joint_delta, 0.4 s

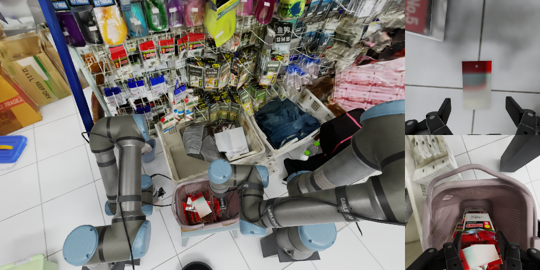R joints -8 -85 -141 -49 88 168, 180 -94 438, 1 -11 -99, -100 -8 0, 60. L joints -87 -170 -135 33 90 -27, 295 270 50, 0 0 -100, 50 -87 0, 88. Camera -102 4 1380, 54 -3 -84, -6 -100 0

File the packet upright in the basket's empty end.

R492330438726503488483 L497442547512500502493
